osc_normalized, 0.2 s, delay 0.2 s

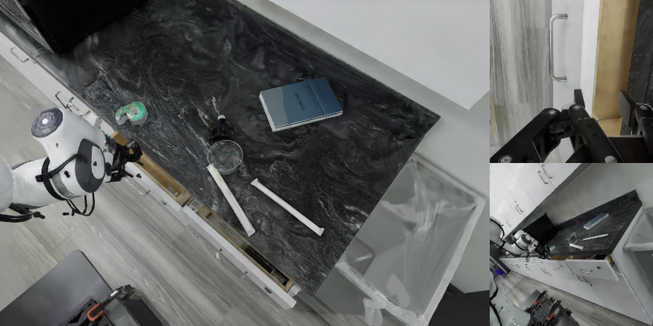R 471 302 6, 24 1 -97, 97 6 24, 39. Camera 397 -214 843, 33 31 -89, 69 -73 0

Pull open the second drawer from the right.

[0.000, -0.003, 0.001, 0.000, 0.000, 0.000, 0.09]
